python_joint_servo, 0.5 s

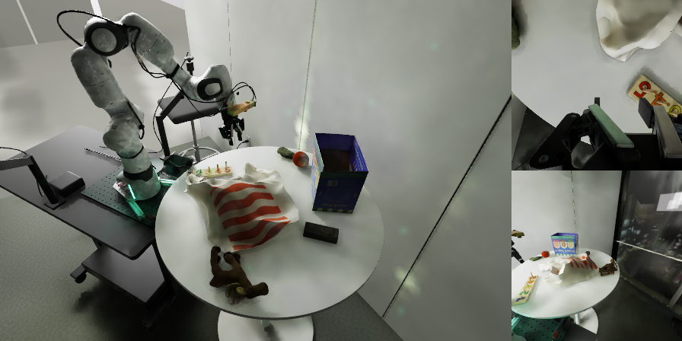R joints 33 -12 22 -150 -17 143 -99, 287 343 132, 25 -9 -96, -21 -98 3, 55. Camera 941 -609 857, -39 68 -62, 87 50 0
arm.servo_j([0.583, -0.216, 0.391, -2.617, -0.304, 2.494, -1.734])
arm.gripper.move(0.055)

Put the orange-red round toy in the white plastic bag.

arm.servo_j([0.560, 0.081, 0.463, -2.339, -0.659, 2.430, -1.383])
arm.gripper.move(0.062)
